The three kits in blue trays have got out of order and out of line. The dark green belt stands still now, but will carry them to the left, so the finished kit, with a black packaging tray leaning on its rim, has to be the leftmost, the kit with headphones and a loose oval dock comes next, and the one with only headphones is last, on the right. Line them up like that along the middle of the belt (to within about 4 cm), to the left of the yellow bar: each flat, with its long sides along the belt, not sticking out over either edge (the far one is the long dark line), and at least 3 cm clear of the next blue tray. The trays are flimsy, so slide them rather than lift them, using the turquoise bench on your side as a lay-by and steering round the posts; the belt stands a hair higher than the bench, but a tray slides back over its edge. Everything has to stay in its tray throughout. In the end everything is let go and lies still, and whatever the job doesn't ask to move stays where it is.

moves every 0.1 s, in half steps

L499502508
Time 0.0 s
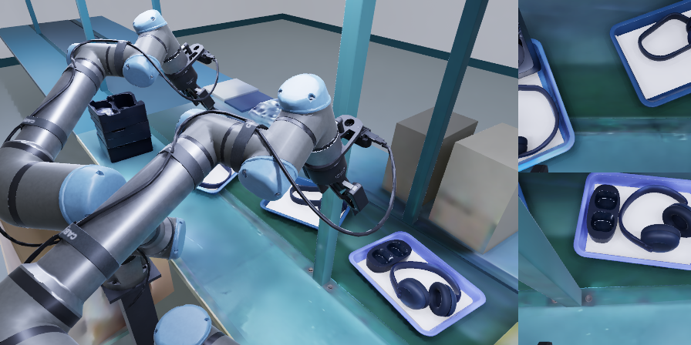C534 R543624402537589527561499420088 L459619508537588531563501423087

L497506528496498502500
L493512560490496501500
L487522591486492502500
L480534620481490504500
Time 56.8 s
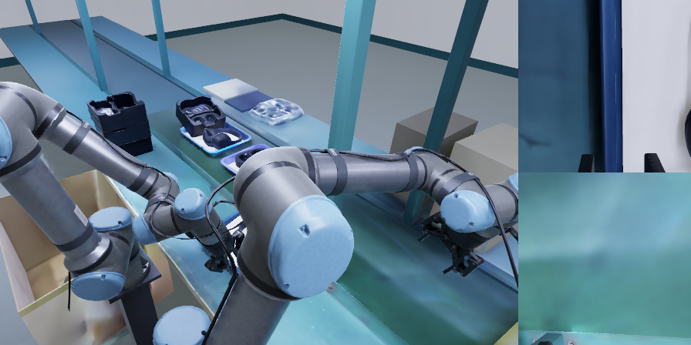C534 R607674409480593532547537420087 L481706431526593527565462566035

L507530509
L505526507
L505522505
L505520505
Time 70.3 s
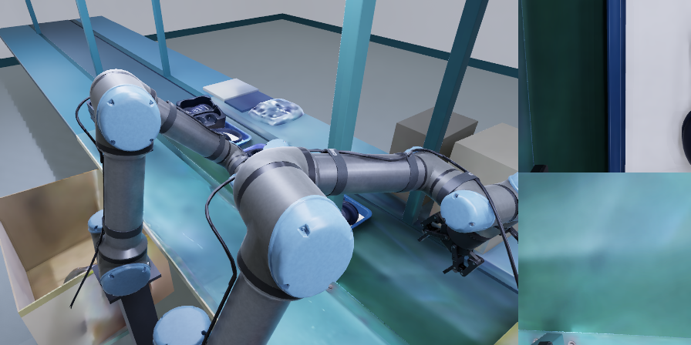C534 R607674409480593532547537420087 L534701479529593524572462558087

hold
hold
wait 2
L504512502500500500460
L509522507500500500460
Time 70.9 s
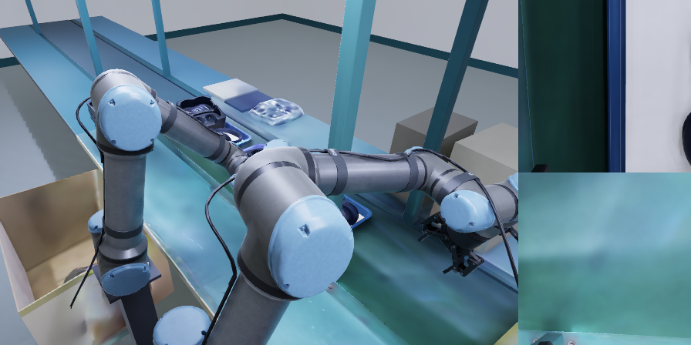C534 R607674409480593532547537420087 L535702479529593524572462558078

L515528512500500500460
L513522512500500500466
L511520509500500500481
L509524507500500500489
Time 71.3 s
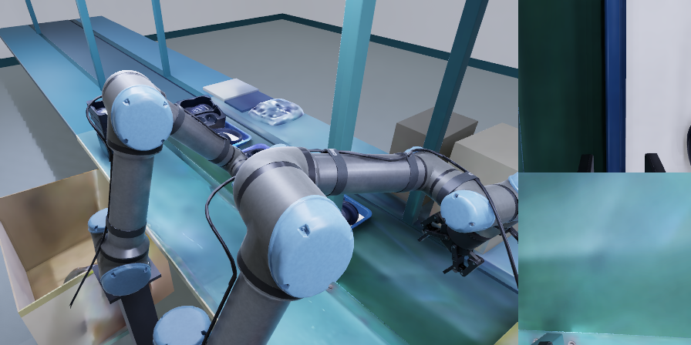C534 R607674409480593532547537420087 L536707481529593524572463559035

L511528507
L511524507
L509522507
L509518507
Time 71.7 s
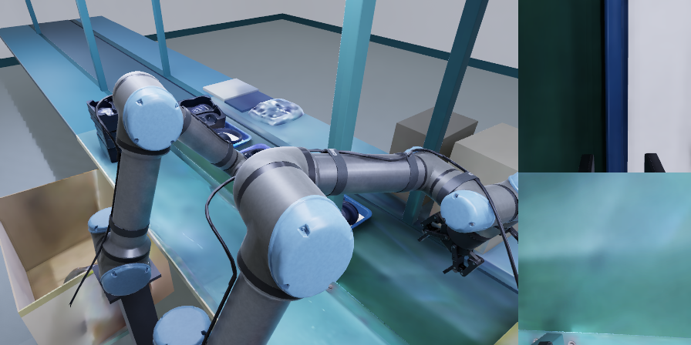C534 R607674409480593532547537420087 L538711482529593524572463559035

L507518507
L507516507
L507516505
L507514505
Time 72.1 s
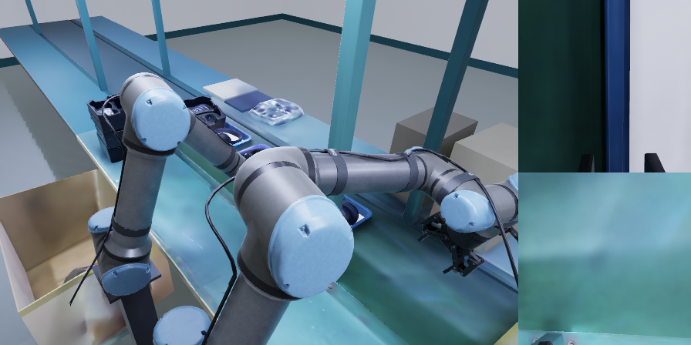C534 R607674409480593532547537420087 L539715483529593524572463559035

L506508503
L506508503
L506508503
L505510505
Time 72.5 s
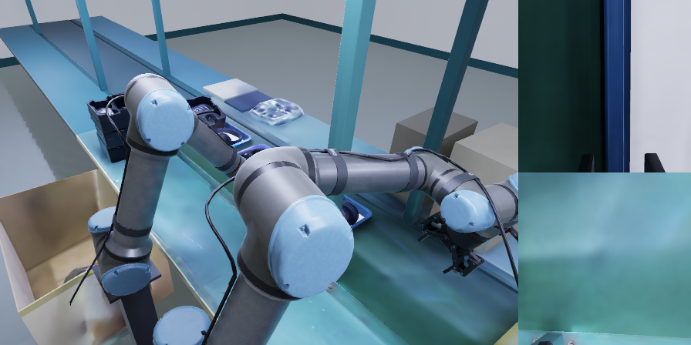C534 R607674409480593532547537420087 L539716484529593524572463559035

L503508504
L504508502
L506508503
L506506503
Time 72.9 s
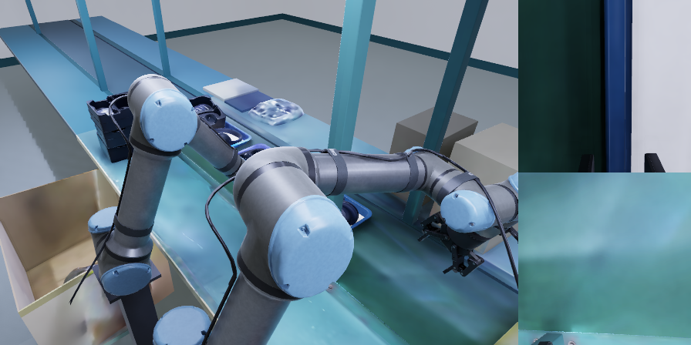C534 R607674409480593532547537420087 L540718484529593524572463559035

L506506503
L504504502
L504504502
L504504502
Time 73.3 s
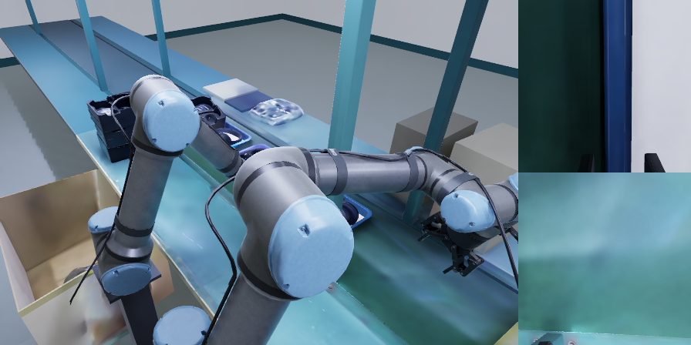C534 R607674409480593532547537420087 L540719484529593524572463559035

L504504502
L504504502
L504504502
L504504502
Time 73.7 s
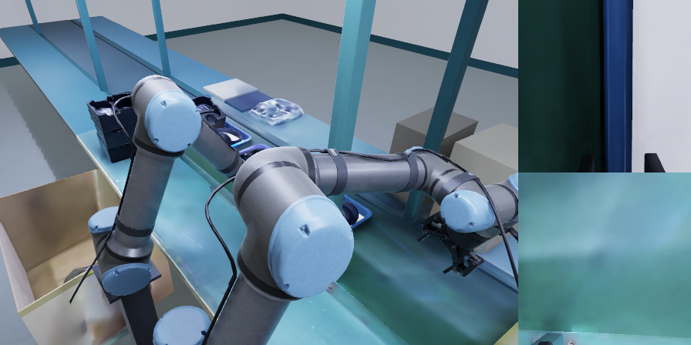C534 R607674409480593532547537420087 L540720484529593524572463559035

L504504502
L504500502500500500465
L502496502500500500465
L502496500500500500466
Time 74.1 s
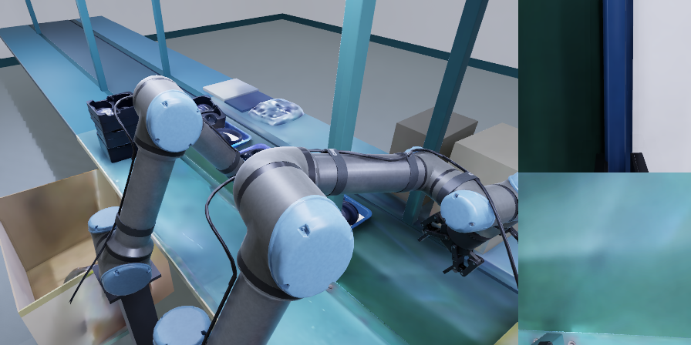C534 R607674409480593532547537420087 L540720485528593523572463559014

L502496500500500498483
L502496500500500498488
L502498500500500498488
L502498500500500500488
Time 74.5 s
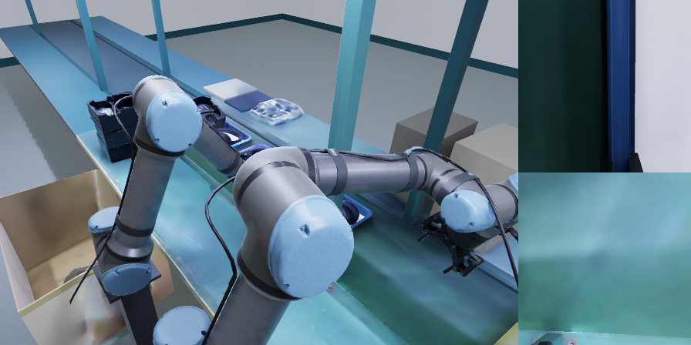C534 R607674409480593532547537420087 L541720485529593523572463559011

L502494500
L500490500
L502492496
L507494495
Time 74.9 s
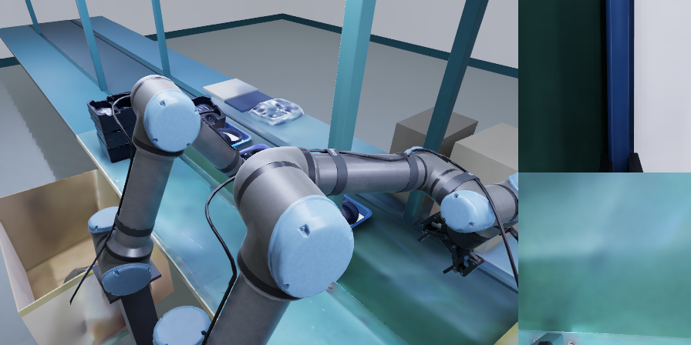C534 R607674409480593532547537420087 L541719484529593523572463559011

L510498487
L512500483500502500490
L515502480
L517502478
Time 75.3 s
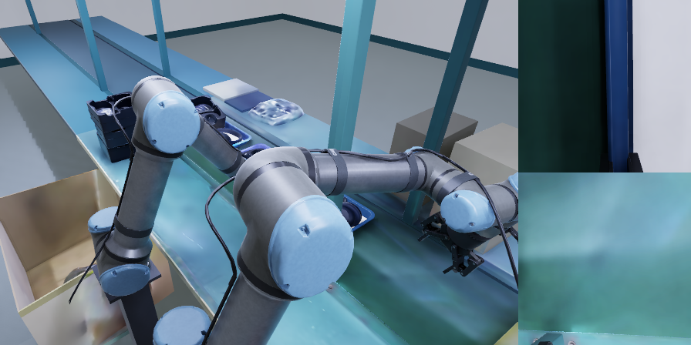C534 R607674409480593532547537420087 L542719482529593523572463558011

L514502482
L512504485
L507504491
L507504493
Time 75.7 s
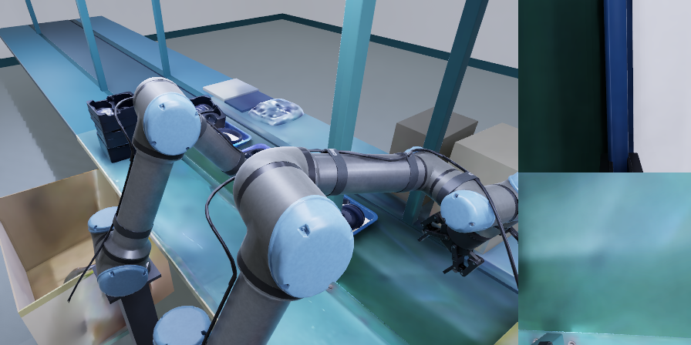C534 R607674409480593532547537420087 L545719479529593523572463558011

L504504497500502500524
L502506498500502500524
L500502498500502500524
L498500498500500500513
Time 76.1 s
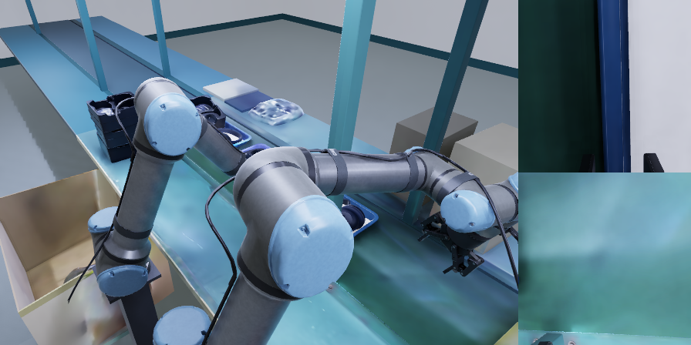C534 R607674409480593532547537420087 L545719478530593523573463557034

L497492496
L495484495
L491476493
L489474493
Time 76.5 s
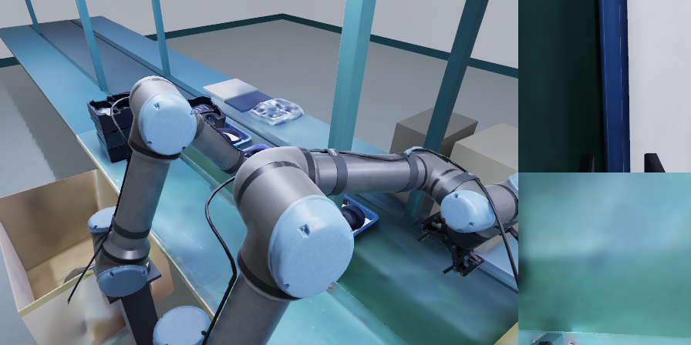C534 R607674409480593532547537420087 L544717478529593523573463557034

L489472493500500500540
L491470493500500500540
L491470491500500500540
L491470491500500500538
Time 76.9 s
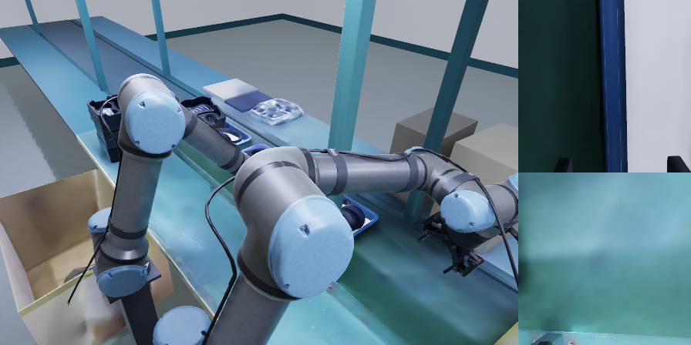C534 R607674409480593532547537420087 L543711477529593523573463557062

L493482495500500500526
L496492498500500500513
hold
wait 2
L497480496
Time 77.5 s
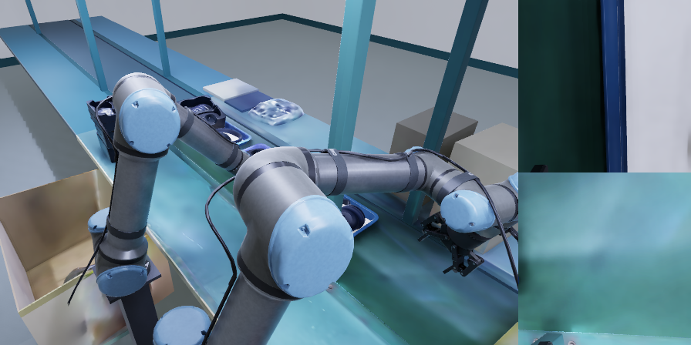C534 R607674409480593532547537420087 L542709476529593523573463557087

L486426484
L467364470
L452322460
L443330457
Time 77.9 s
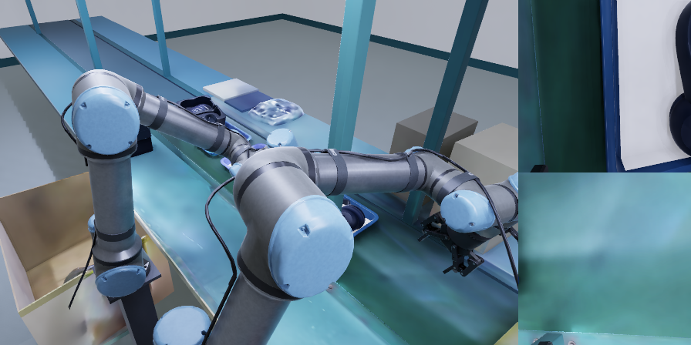C534 R607674409480593532547537420087 L535686470529593523573463558087

L453378468
L476442483
L494486497
hold
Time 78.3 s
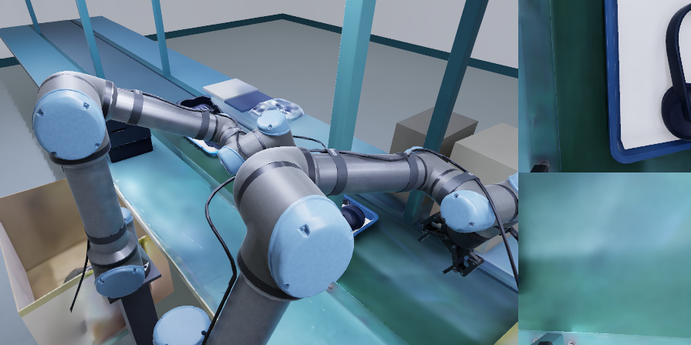C534 R607674409480593532547537420087 L531674467529593523573463557087

hold
hold
hold
hold
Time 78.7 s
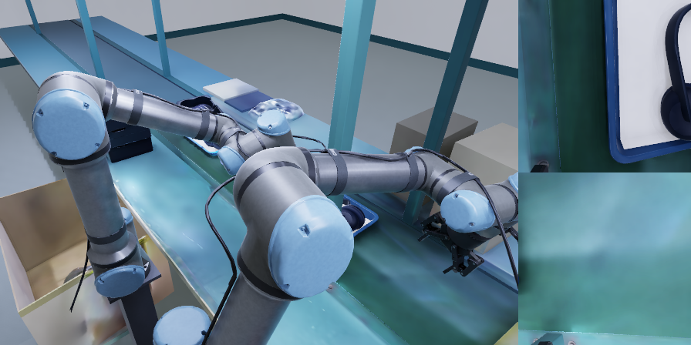C534 R607674409480593532547537420087 L531674467529593523573463557087

hold
hold
hold
hold
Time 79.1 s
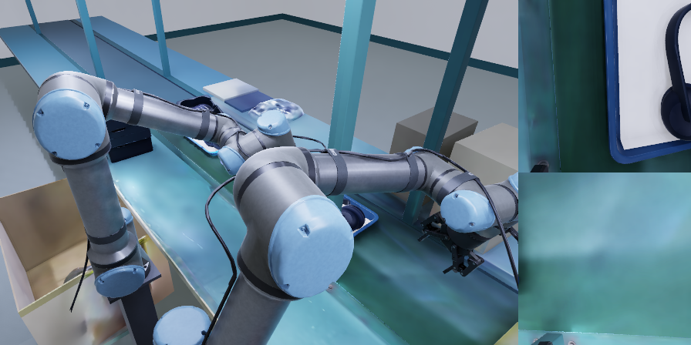C534 R607674409480593532547537420087 L531674467529593523573463557087

hold
hold
hold
hold
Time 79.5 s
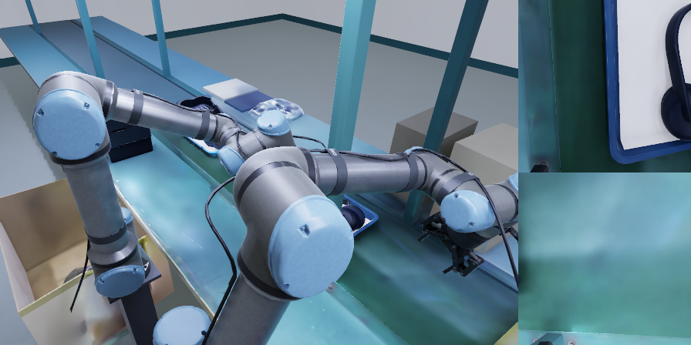C534 R607674409480593532547537420087 L531674467529593523573463557087

done
